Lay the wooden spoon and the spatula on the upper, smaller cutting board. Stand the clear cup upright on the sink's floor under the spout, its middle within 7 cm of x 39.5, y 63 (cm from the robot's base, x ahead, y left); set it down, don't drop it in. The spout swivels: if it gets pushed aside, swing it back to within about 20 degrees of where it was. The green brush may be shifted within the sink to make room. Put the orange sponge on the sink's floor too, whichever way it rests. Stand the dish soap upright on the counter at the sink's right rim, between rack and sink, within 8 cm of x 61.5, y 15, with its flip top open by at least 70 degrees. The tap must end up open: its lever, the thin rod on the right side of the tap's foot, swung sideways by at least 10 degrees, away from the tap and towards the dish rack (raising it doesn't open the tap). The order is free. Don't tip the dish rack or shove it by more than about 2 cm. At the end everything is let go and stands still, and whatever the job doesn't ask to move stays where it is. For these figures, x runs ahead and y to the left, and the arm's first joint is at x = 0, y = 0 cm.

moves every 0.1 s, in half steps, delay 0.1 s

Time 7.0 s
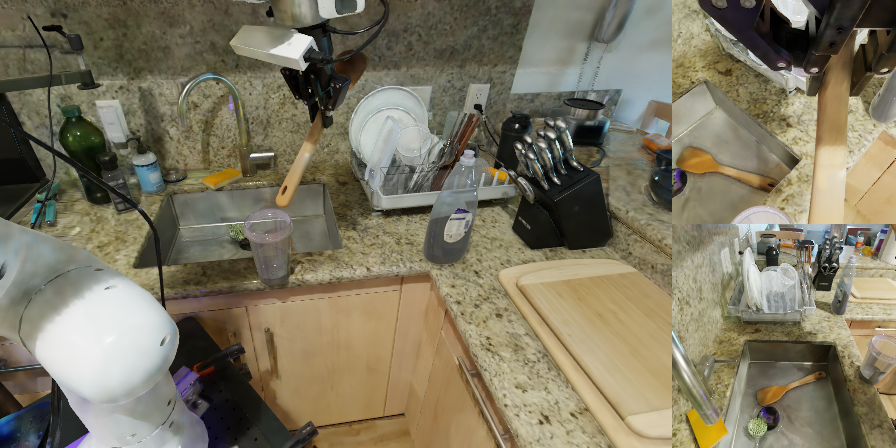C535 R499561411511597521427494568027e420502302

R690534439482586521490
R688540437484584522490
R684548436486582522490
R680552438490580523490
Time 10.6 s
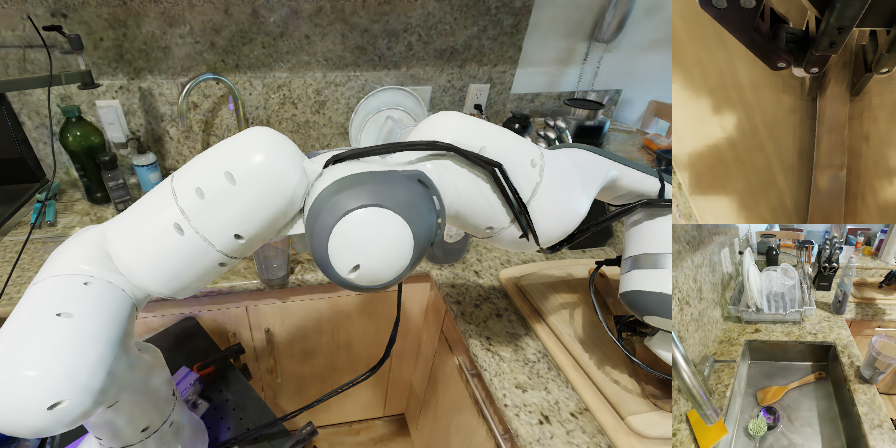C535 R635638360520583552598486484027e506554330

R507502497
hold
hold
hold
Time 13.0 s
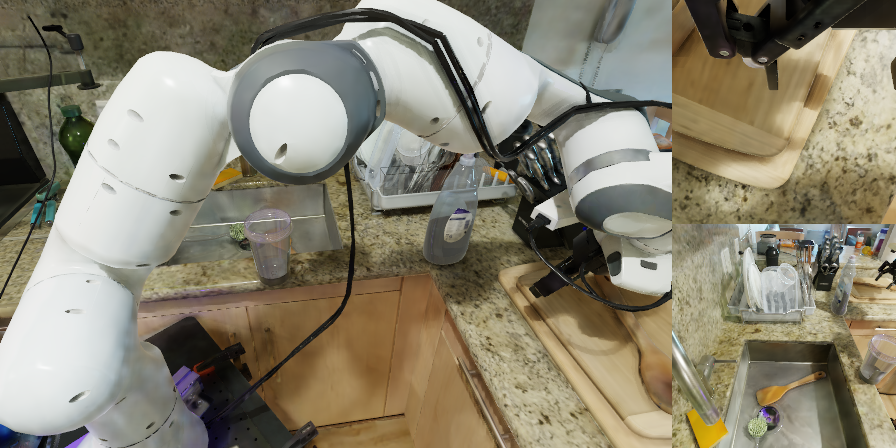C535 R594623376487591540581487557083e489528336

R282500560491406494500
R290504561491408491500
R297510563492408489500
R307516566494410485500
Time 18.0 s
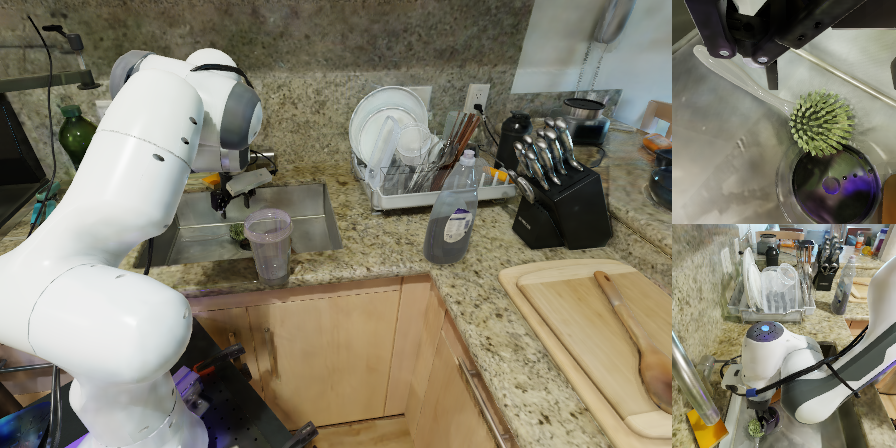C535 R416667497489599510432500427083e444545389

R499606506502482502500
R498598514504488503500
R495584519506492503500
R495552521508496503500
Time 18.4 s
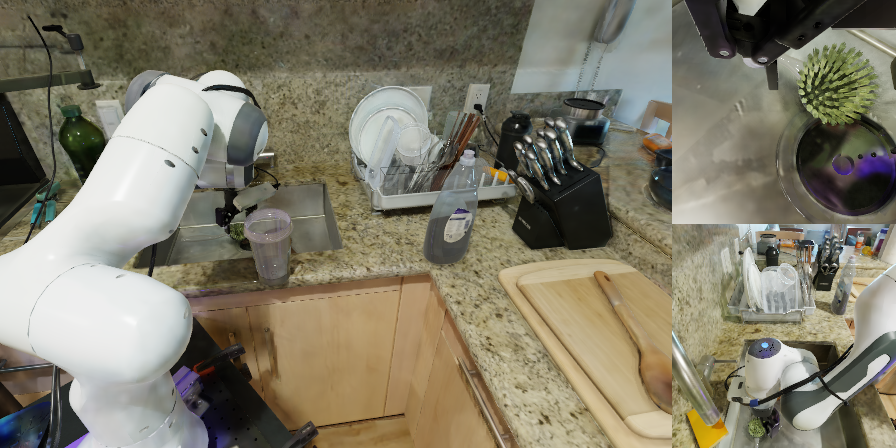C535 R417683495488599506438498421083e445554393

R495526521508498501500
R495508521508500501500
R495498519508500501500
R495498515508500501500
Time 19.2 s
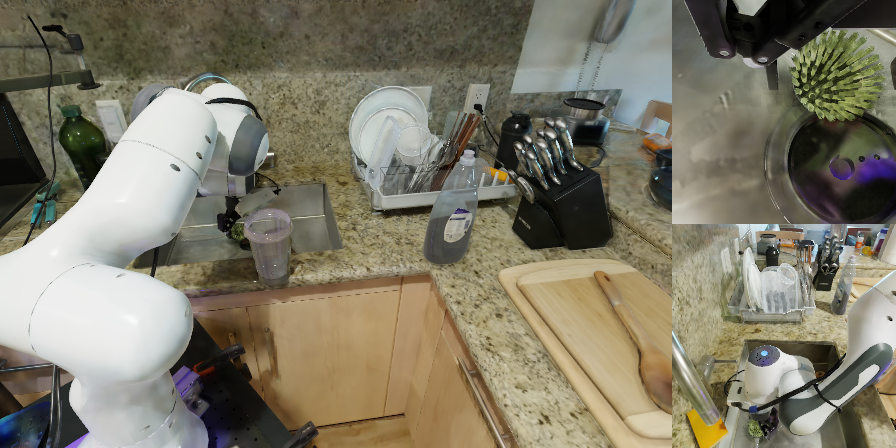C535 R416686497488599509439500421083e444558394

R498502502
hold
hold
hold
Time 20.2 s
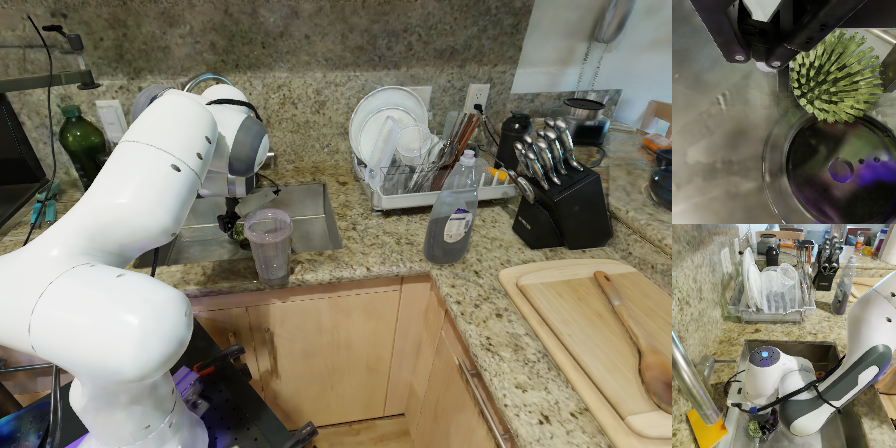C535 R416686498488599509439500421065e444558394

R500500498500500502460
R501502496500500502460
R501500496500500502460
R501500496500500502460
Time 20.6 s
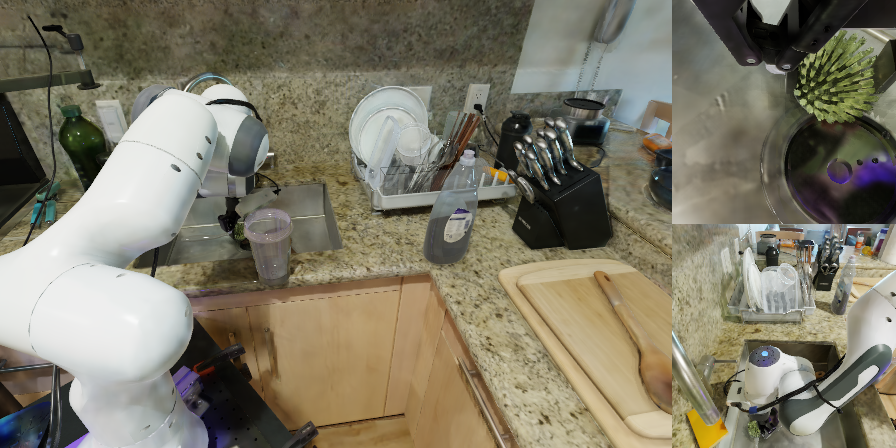C535 R416686498488599510439500421059e444558394

R501500496
R499500496
R499500496
R497500495
R496500497
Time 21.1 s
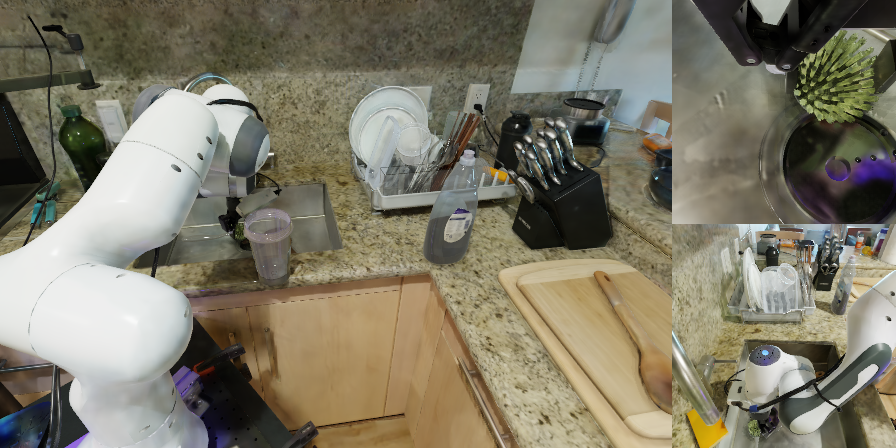C535 R416686498488599510439500421059e445558394

R496500497
R496500497
R496500497
R498478488
R500456478
R507444442
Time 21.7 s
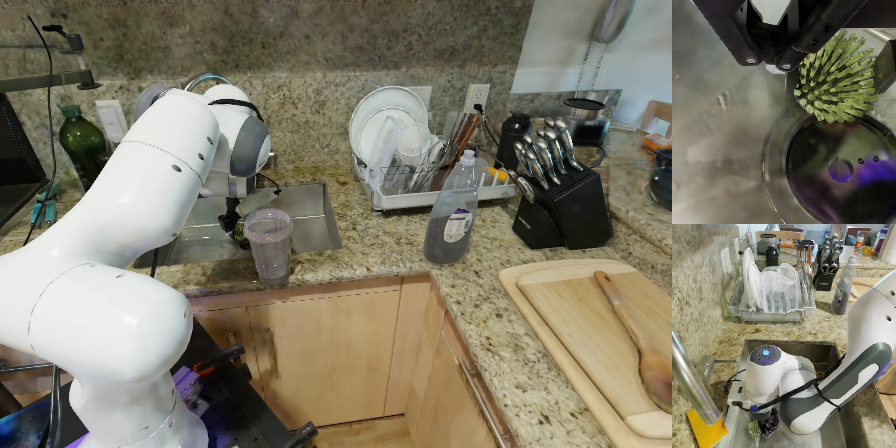C535 R416686497487599510439499421059e446557394

R518434414
R527444383
R532458363
R532476365499504496490
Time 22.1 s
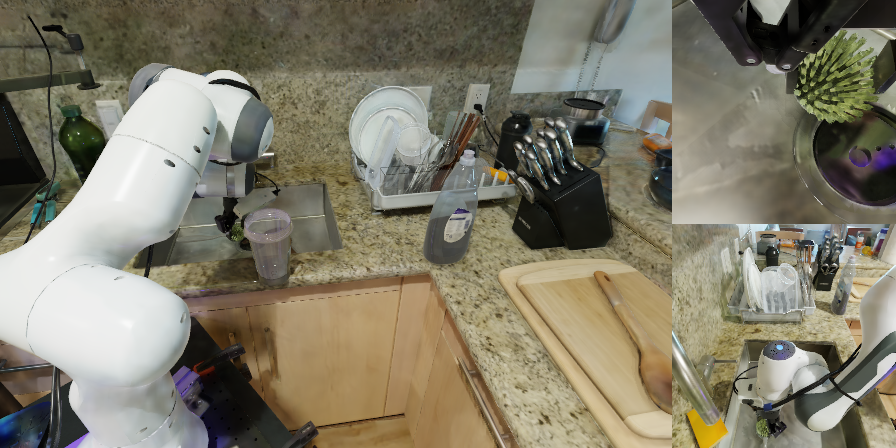C535 R417681486485598510440499420059e449547389

R528488375499504496490
R524502403499504496490
R522514427499504494490
R521520455501504494490
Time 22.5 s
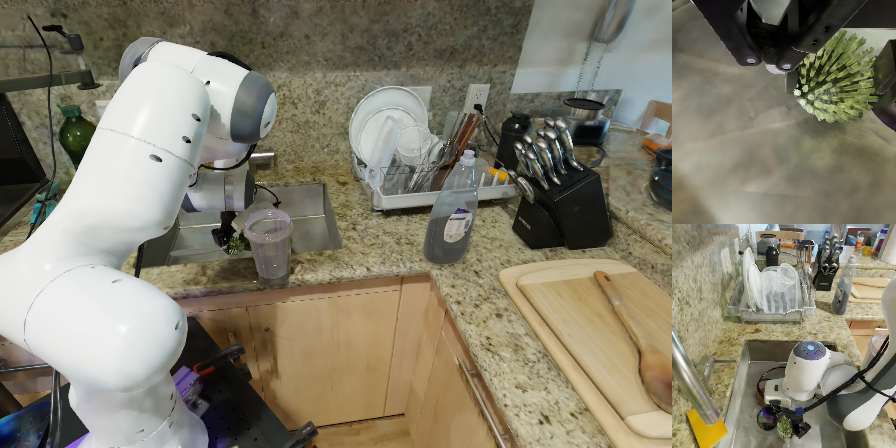C535 R419682471484598509440497420059e451539384

R520526475501504492490
R517514493501506492490
R514506504503506494490
R508498511503506494490
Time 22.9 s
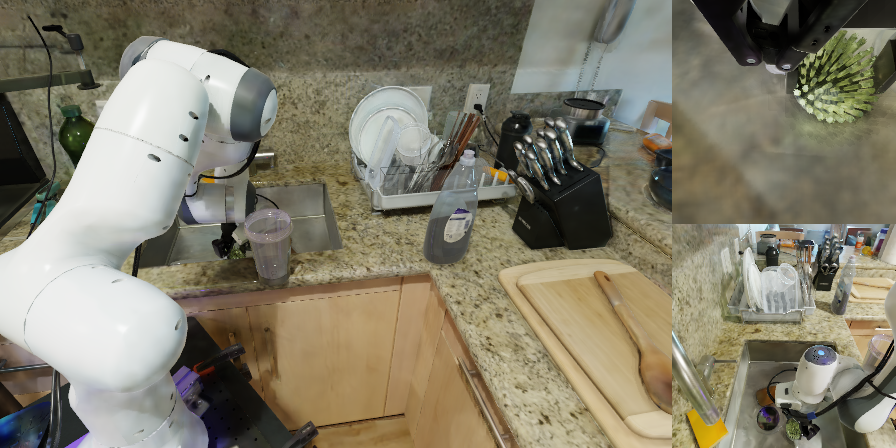C535 R420686465485599508441497420059e451539384

R508498511501504494490
R510498512501504494490
R510498512501504494490
R510498512501504494490
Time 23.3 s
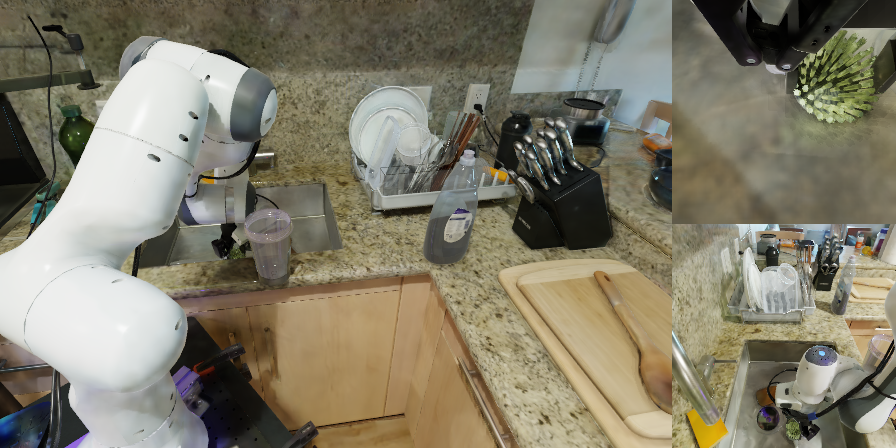C535 R420686465485599508440498420059e451539384

R509498509501504494490
R507498507
R506498503
hold
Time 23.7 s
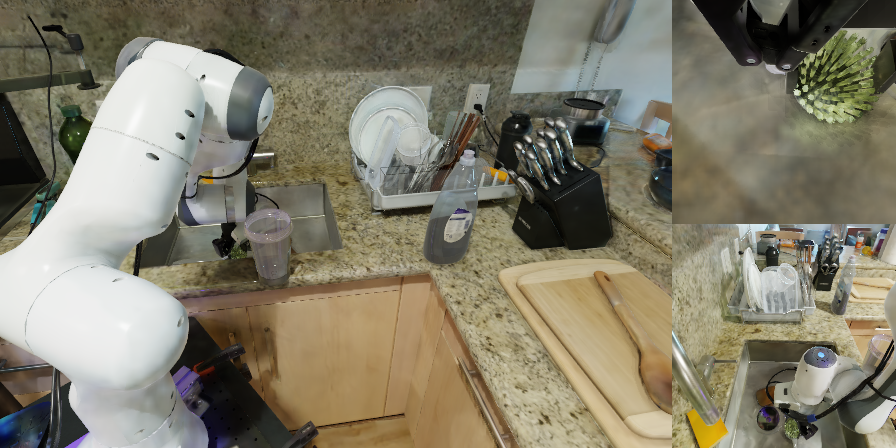C535 R421686467488599509439500421059e450539384

hold
hold
hold
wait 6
R498498498500500502521
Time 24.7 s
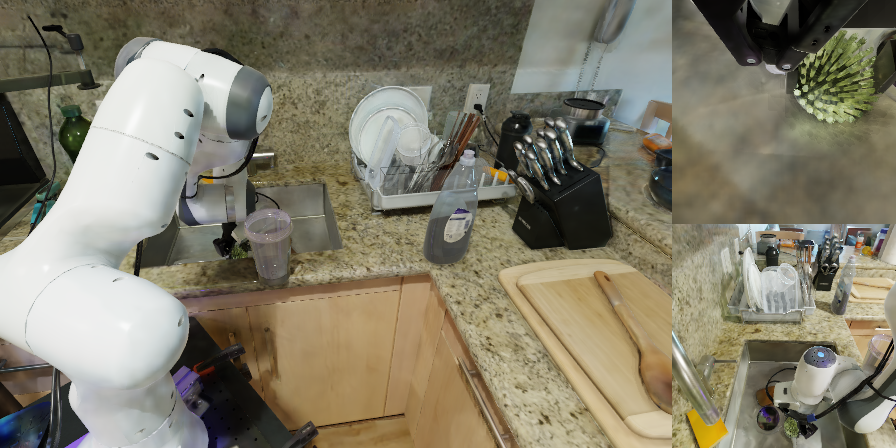C535 R421686467488599509439500421059e450539384

R498498498500500502521
R498498498500500502521
R498498498500500502514
R497470495500500502505
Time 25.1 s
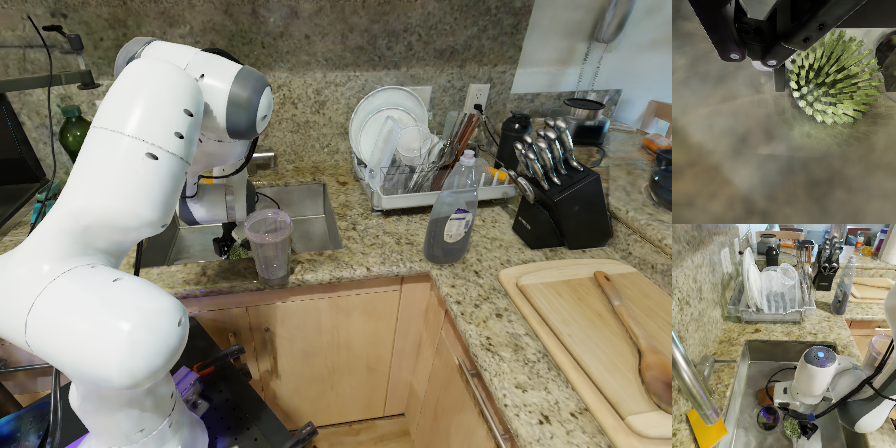C535 R421686467488599510438500421080e450538384

R497442495
R511396482500504500500
R525358468498510500500
R546338443496520499500
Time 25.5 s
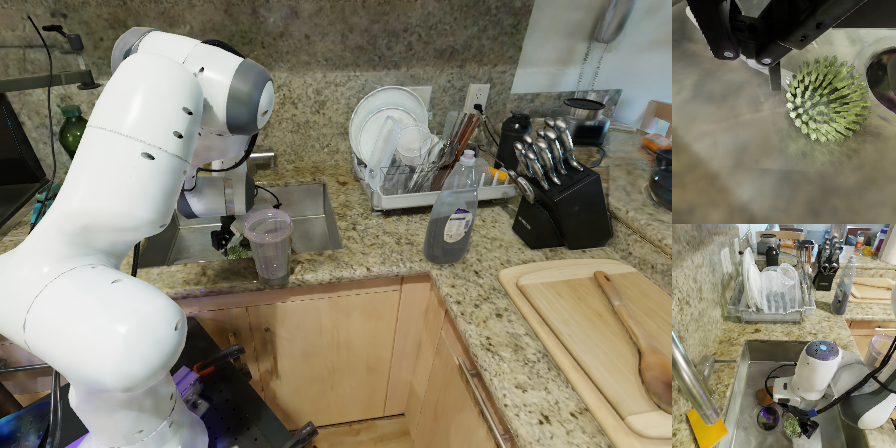C535 R421678468487598511438501422080e451534380

R561330423496528499500
R572334404496530499500
R576342395498532500500
R578346391498530500500
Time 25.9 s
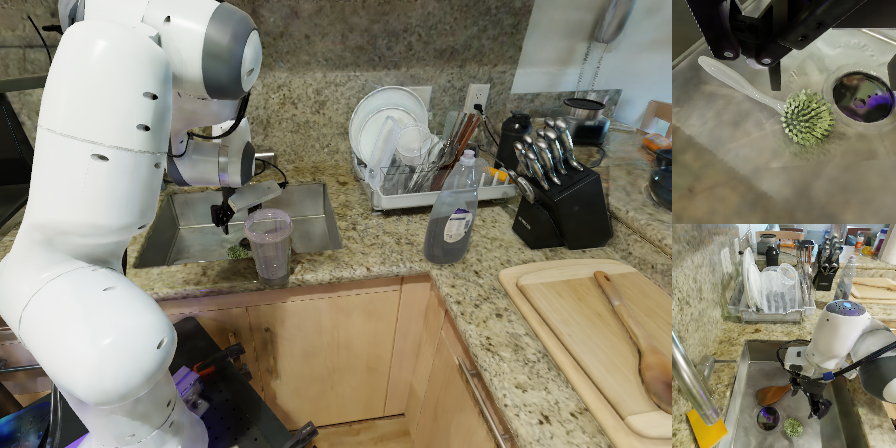C535 R429654462487598513427500432080e450517364

R578348391498528498500
R578348395498524498500
R577344399501522496500
R577344399503522496500
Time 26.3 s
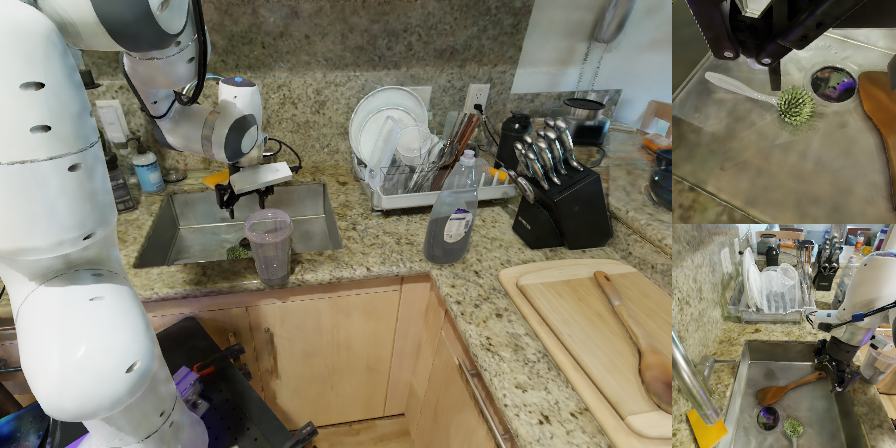C535 R441633448488598513417498444080e437504342

R577344399505524497500
R584358392507526497500
R587370388508528499500
R588396380508530501500
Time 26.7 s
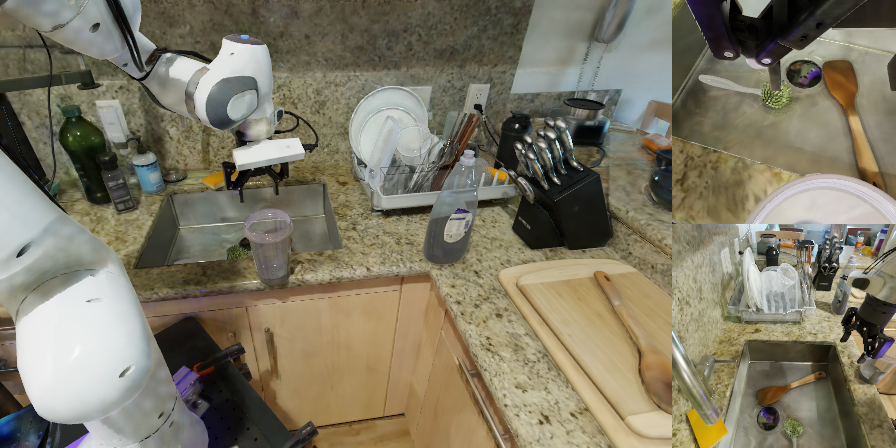C535 R455613433493599514410499457080e417501323

R589418377510532504500
R579446387510530504500
R566466401510526504500
R543480432509518506500
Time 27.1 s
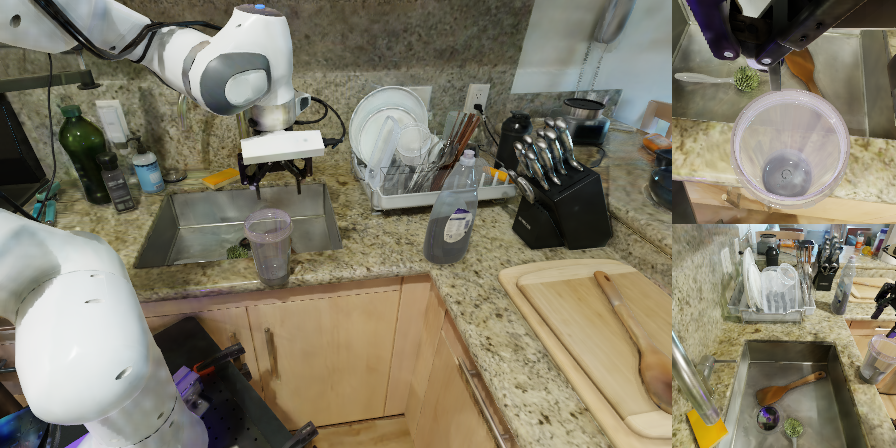C535 R472601412497599517403501477080e404504310

R527488456507512505500
R509488481507504505500
R500488500507498505500
R494486509507496505500
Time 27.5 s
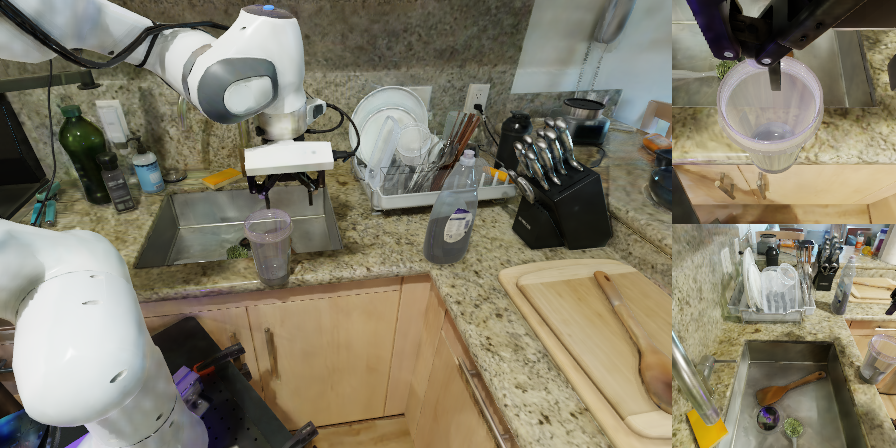C535 R476602405499598517401501484080e400506307

R492486513507494505500
R494486515507494505500
R494486515507494505500
R494488513505496505500
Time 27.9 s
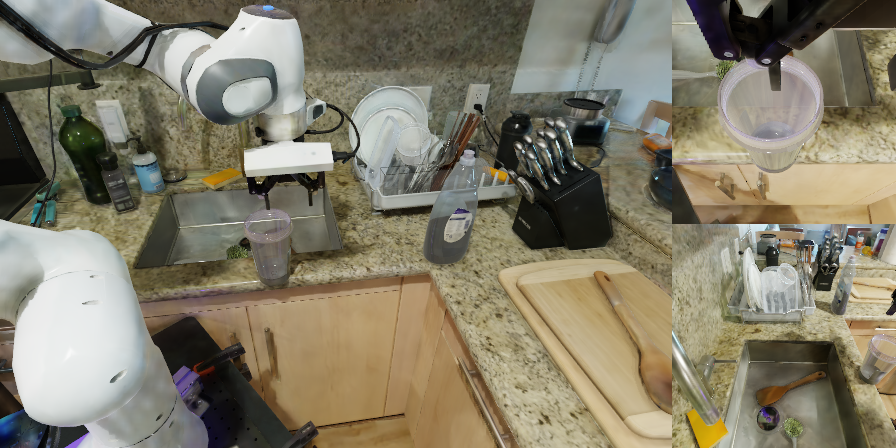C535 R476601405498598518401501484080e399506307

R496488512504496503500
R496490510
R499494508
R499498504
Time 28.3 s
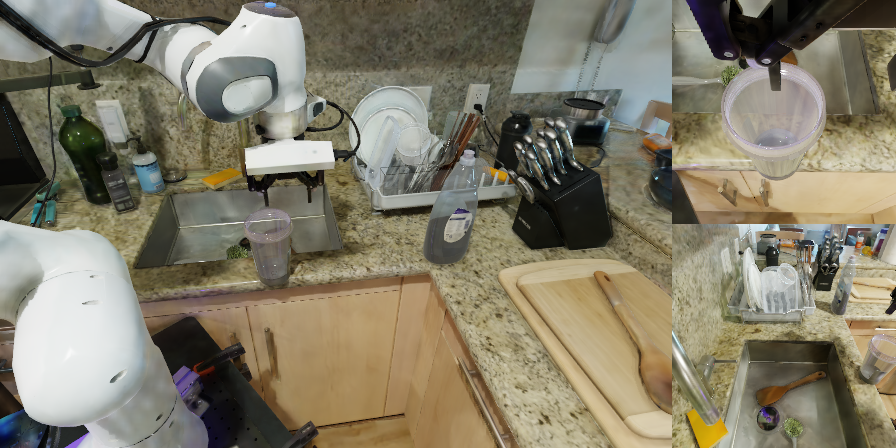C535 R475600406497598520402500482080e399506306

hold
hold
hold
R499530508500500500472
R498560514500500500472
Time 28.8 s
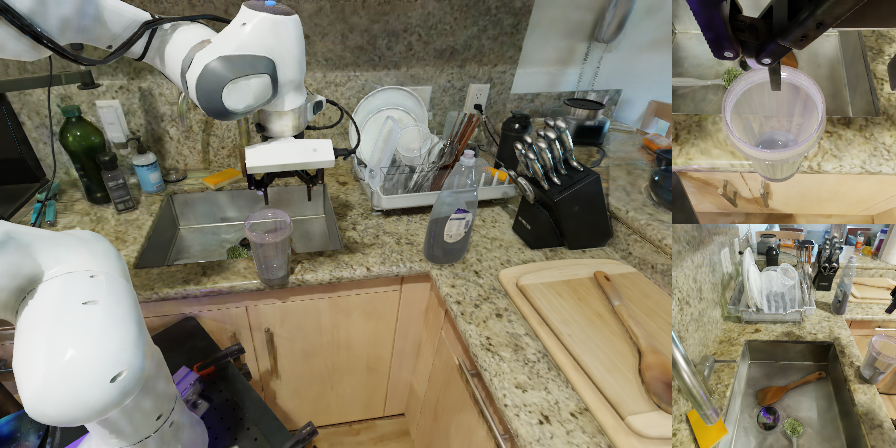C535 R475600406496598520402500482078e399506307

R497584518500500500475
R500598522500500498485
R501592520500500498495
R501580520
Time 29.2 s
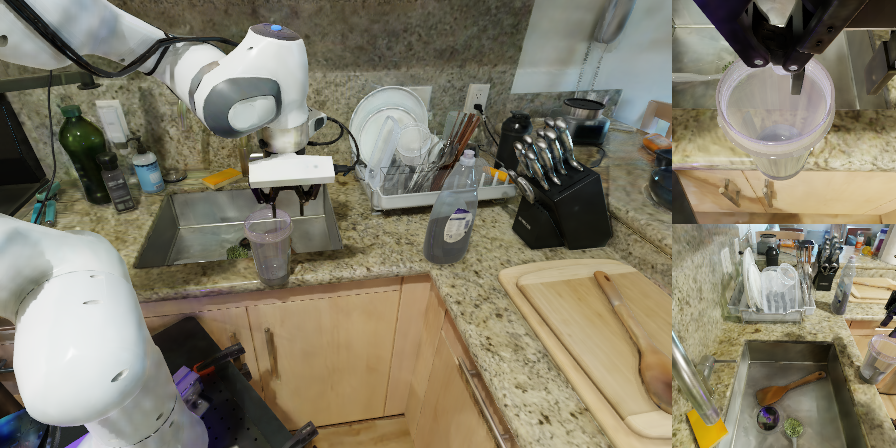C535 R475609408494598520402498482051e403504310

R501554516
R502534512503500494500
R503518509503500494500
R503510507503500492500
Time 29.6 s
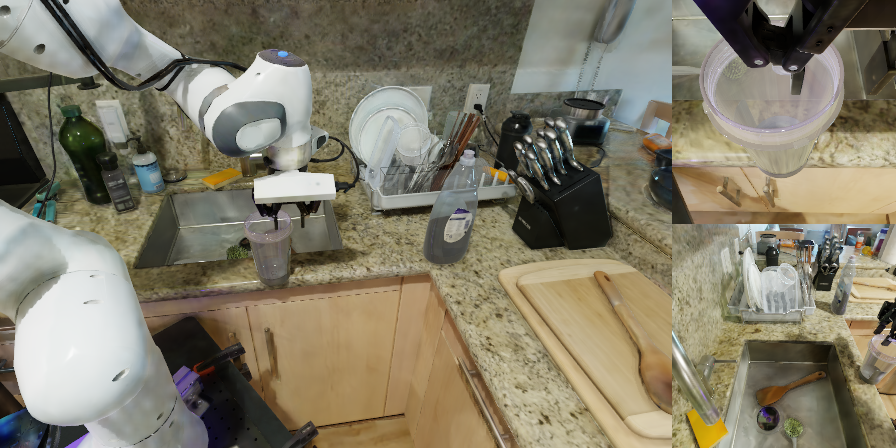C535 R474616409493598519402496482051e409502314

R503508507503500492500
R503508507503500492500
R499508504503500494500
R500508500
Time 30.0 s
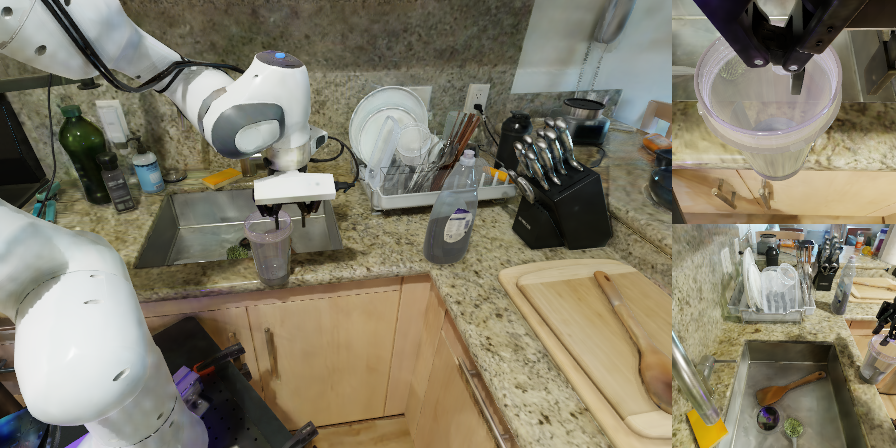C535 R475616410495598520402499481051e409502314

R500504498
hold
hold
hold
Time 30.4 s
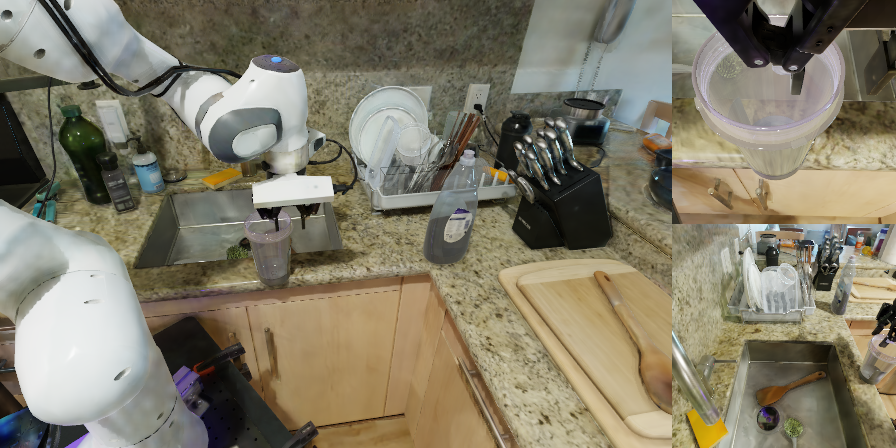C535 R475617410496598521402500482051e409502314

hold
R500498500500502500460
R500496500500502500460
R500496500500502500460
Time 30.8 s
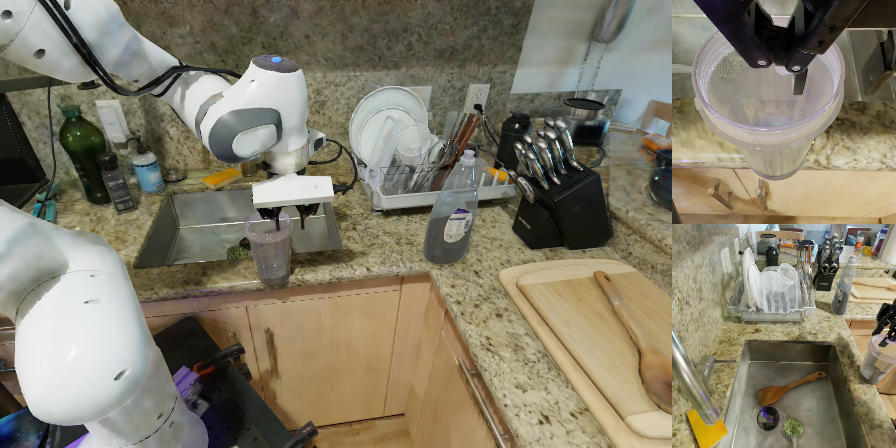C535 R475617410496598521402500482043e409502314

R500496500500500500462
R500498500500500500471
R500498500500500500482
R500500498498500500491
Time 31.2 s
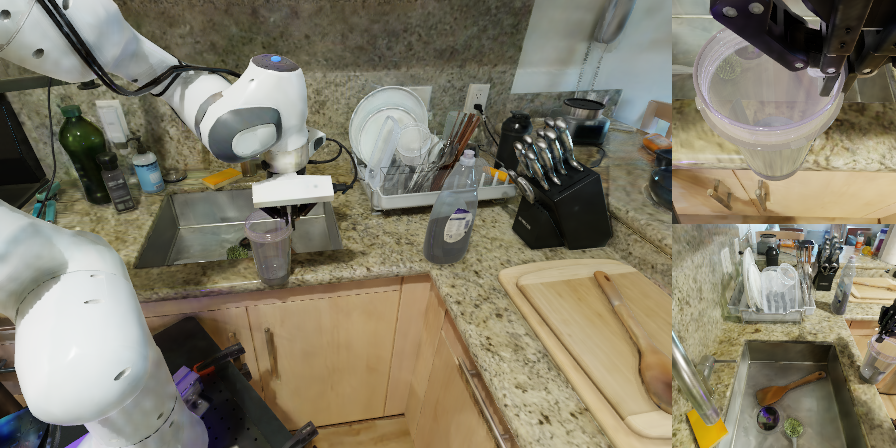C535 R475617410496598521402500482008e408502314

R500500498498500500492
R500500498498500500492
R493474505
R486446510
R457434544498500502492
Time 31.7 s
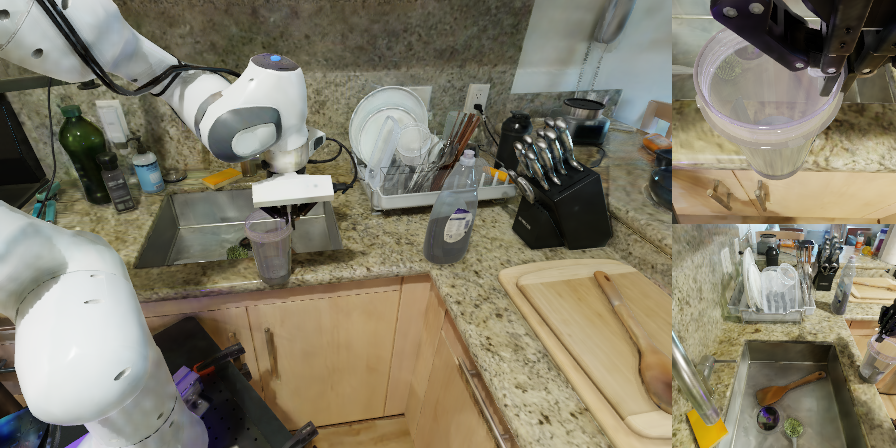C535 R475616410496598521402500482007e408503313

R429428574
R398456605
R381486625
R373520634495502503492
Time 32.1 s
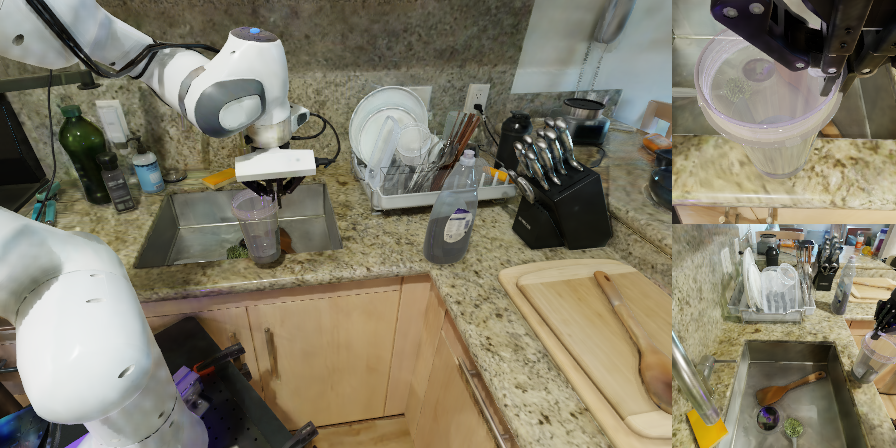C535 R465608420497597522402501481007e406503313

R376544640495502505492
R385560648497502506492
R386570654499502508492
R387574658501502508492
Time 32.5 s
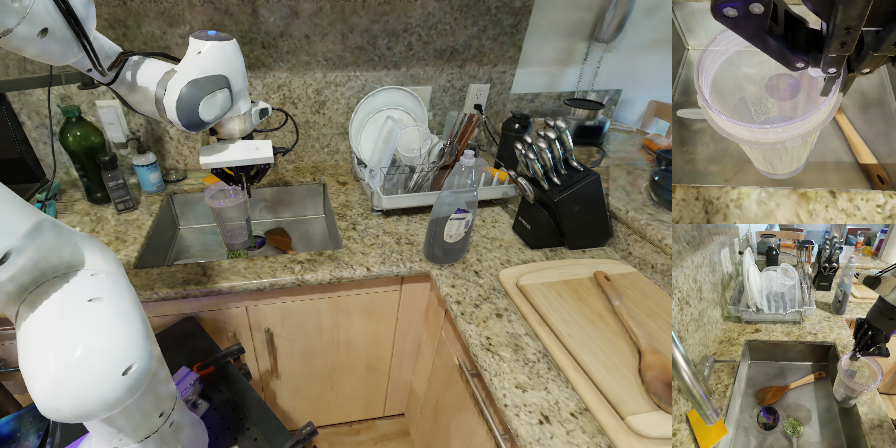C535 R444613437499598520402502481007e412502321

R387576662500502510492
R387578664502502512492
R384582668501504516492
R382592667501504518492
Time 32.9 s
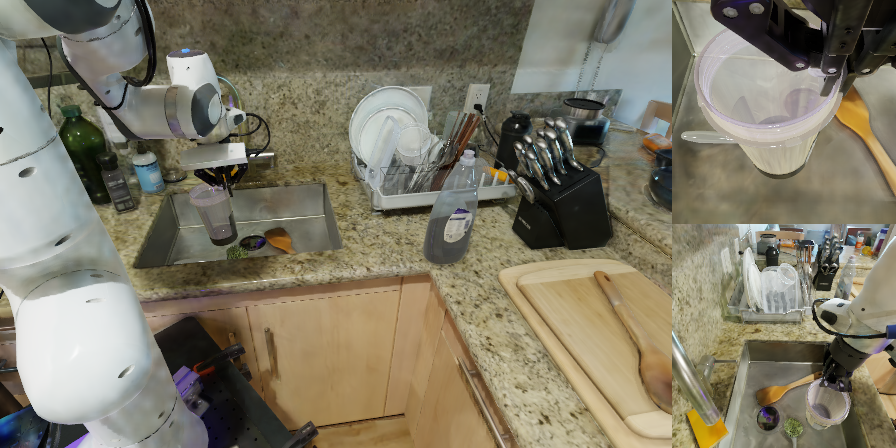C535 R428623456501598520402505480007e430503340

R383604663499504516492
R398610646498504512492
R414612630497504508492
R440600606497504504492
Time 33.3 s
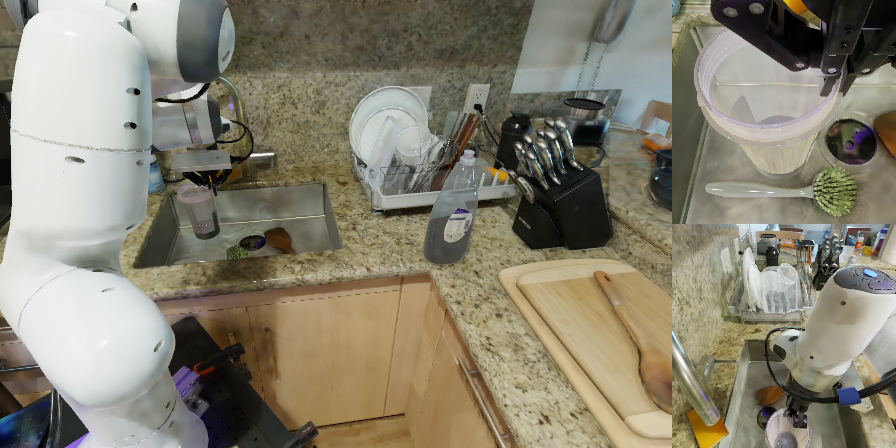C535 R408637477493598521402497480007e445516364

R464586587
R483576568
R495572556499504496492
R503568545499504496492
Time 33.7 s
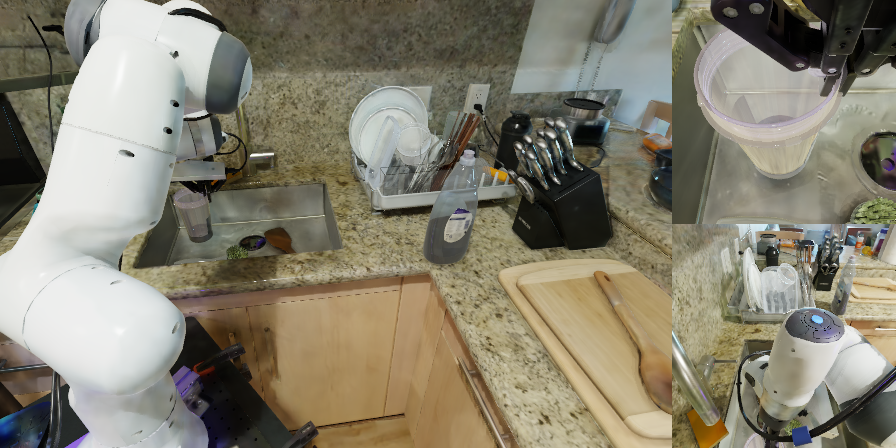C535 R401647485491598520402495481007e445527376

R506564537499504494492
R508548528499502494492
R509534522
R510520516
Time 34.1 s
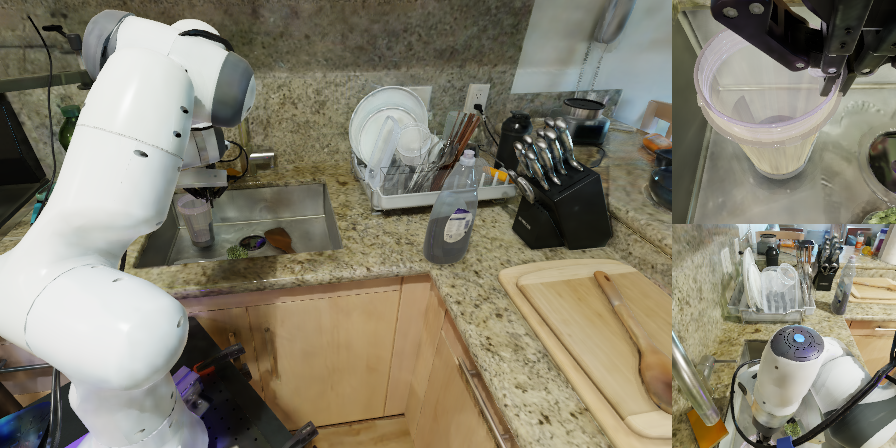C535 R401653489491598519402495481007e444532381

R512514514
R513512510
R513514510
R511514506
